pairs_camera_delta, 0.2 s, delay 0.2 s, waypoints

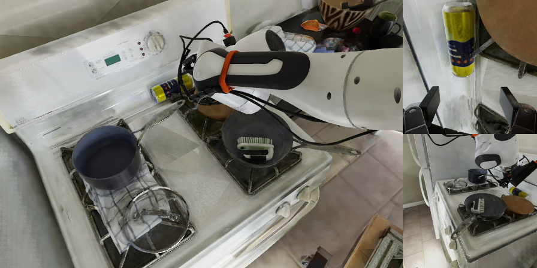R -45 -148 842, -60 12 79, 39 91 15, 72. Camera 732, 0 -57 -82

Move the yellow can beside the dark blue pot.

position x=-36 y=-4 z=+38 rotation rx=+3.2 ry=-2.0 rz=-0.5 grip=+1
